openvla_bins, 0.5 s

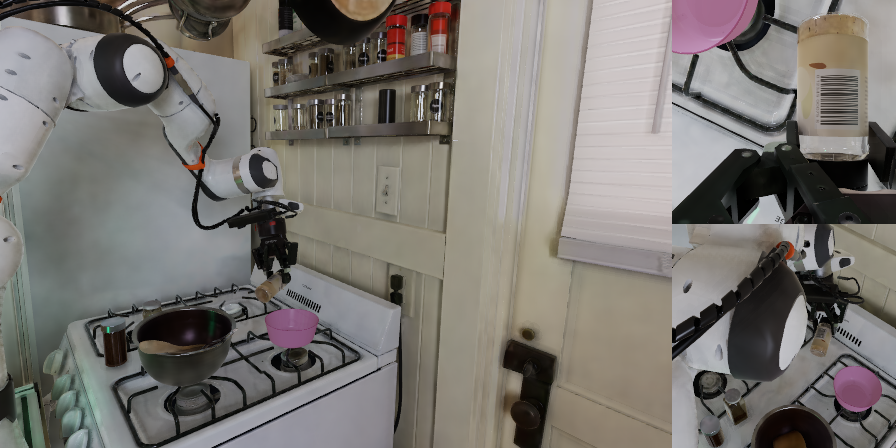R -151 146 1023, 13 99 -10, -84 16 51, 45. Camera 463, 2 -98 -18

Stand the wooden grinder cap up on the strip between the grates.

130 124 131 177 193 68 16
